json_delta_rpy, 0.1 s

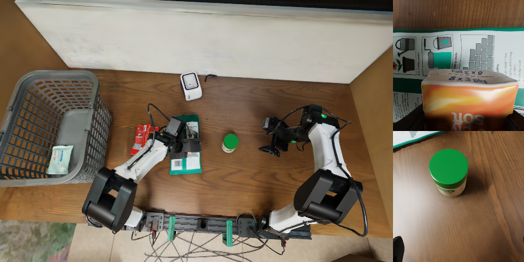R 335 -235 165, 16 62 -76, 97 -24 0, 97. L 303 90 73, 22 -29 -93, -97 -11 -20, 46. Camera 26 36 908, 40 0 -92, 6 -100 2

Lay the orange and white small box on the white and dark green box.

{"right": {"grip": 0.99}, "left": {"position": {"x": 0.1, "y": 0.0, "z": -3.7}, "rotation": {"roll": -0.2, "pitch": -0.2, "yaw": -0.1}, "grip": 0.42}}
